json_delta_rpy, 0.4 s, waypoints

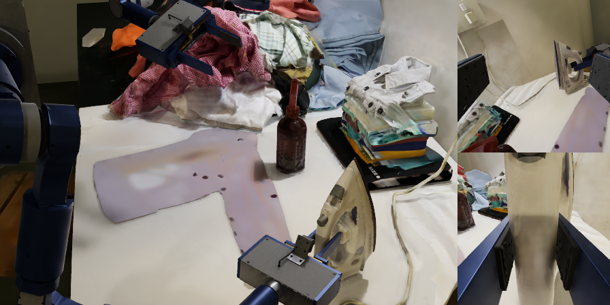R 512 -364 116, 90 43 1, 43 -90 -5, 26. L 479 -1 345, 41 -90 -13, -86 -34 -38, 86. Camera -62 -1105 842, 39 77 -51, 89 -45 0

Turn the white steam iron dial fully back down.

{"right": {"position": {"x": -0.8, "y": 1.0, "z": -1.2}, "rotation": {"roll": 0.4, "pitch": 0.3, "yaw": 0.5}, "grip": 0.44}, "left": {"position": {"x": 0.0, "y": 0.0, "z": 0.1}}}
